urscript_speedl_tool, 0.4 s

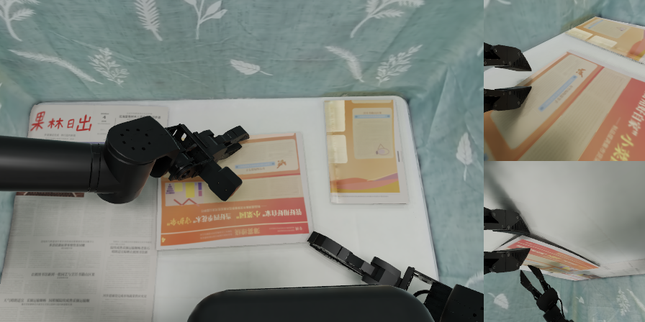R 166 732 24, -73 45 51, -36 -89 27, 26. L -6 736 266, 50 73 47, -55 68 -49, 29. Camera 761, 0 96 28, 100 0 0

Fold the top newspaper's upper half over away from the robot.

speedl(in_tool([-0.004, 0.027, -0.001, -0.41, -0.01, -0.01]), a=5) # right
rq_move(195) # right
speedl(in_tool([-0.001, 0.000, -0.001, 0.00, 0.00, 0.00]), a=5) # left
rq_move(185) # left
